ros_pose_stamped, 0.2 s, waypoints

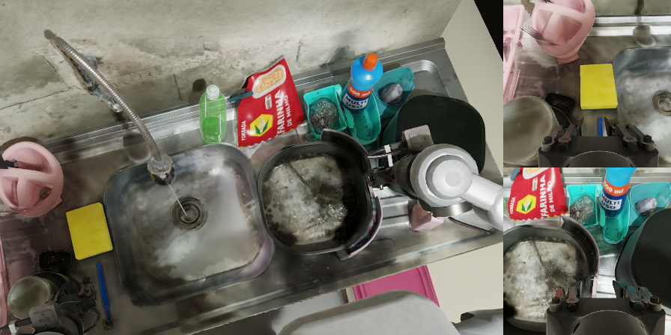R 341 -300 199, 30 0 -95, 0 -100 0, 49. L 311 360 123, 57 0 -82, 0 -100 0, 34. Camera 123 40 1238, 28 -8 -96, -28 -96 0
right_pose: {position: {x: 0.3411, y: -0.2998, z: 0.1995}, orientation: {x: 0.988, y: 0.002, z: 0.154, w: 0.001}}
right_gripper: {position: 0.0490}
left_pose: {position: {x: 0.3114, y: 0.3602, z: 0.1231}, orientation: {x: 0.954, y: 0.000, z: 0.300, w: 0.000}}
left_gripper: {position: 0.0336}

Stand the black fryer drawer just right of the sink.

right_pose: {position: {x: 0.3429, y: -0.3007, z: 0.2014}, orientation: {x: 0.987, y: 0.001, z: 0.158, w: 0.000}}
right_gripper: {position: 0.0501}
left_pose: {position: {x: 0.3110, y: 0.3600, z: 0.1228}, orientation: {x: 0.954, y: -0.003, z: 0.299, w: 0.001}}
left_gripper: {position: 0.0343}
